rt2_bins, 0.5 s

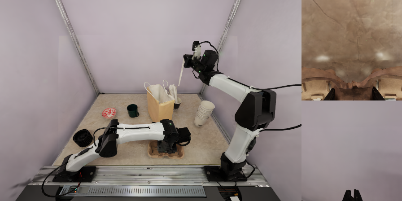R 550 -239 462, 92 37 17, 37 -93 1, 6. L 113 -94 50, 14 -3 -99, -5 -100 2, 44. Camera -155 -4 663, 77 0 -64, 0 -100 0

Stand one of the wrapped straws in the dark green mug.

0 128 128 129 128 128 128 243 128 129 128 129 127 128 148
